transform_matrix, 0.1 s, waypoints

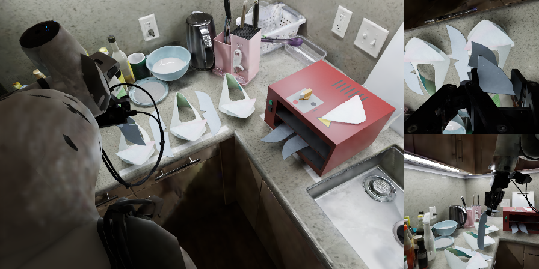R 460 166 315, 26 4 -96, -26 97 -3, 44. Camera -11 -174 862, 60 13 -79, 8 -99 -10
matrix: -0.931 -0.256 0.261 0.460 -0.254 0.966 0.040 0.166 -0.262 -0.029 -0.965 0.315; gripper: 0.044

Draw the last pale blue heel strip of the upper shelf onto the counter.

matrix: -0.888 -0.395 0.233 0.469 -0.388 0.918 0.078 0.234 -0.245 -0.021 -0.969 0.307; gripper: 0.005
